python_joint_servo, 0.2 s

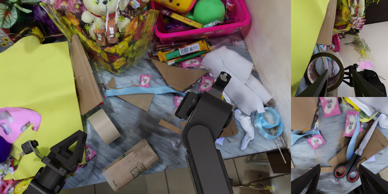R joints -43 -11 11 -54 7 -45 87, 573 -110 77, 20 -10 -97, -51 -86 -1, 68. L joints 10 -3 13 72 87 -14 -43, 517 197 85, 85 -52 4, -10 -9 99, 42. Camera 420 27 642, 34 1 -94, 1 -100 -1
right.servo_j([-0.746, -0.190, 0.192, -0.938, 0.126, -0.790, 1.526])
right.gripper.move(0.068)
left.servo_j([0.174, -0.045, 0.225, 1.263, 1.513, -0.242, -0.756])
left.gripper.move(0.042)

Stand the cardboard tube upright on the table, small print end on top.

right.servo_j([-0.741, -0.155, 0.235, -0.994, 0.026, -0.556, 1.497])
right.gripper.move(0.079)
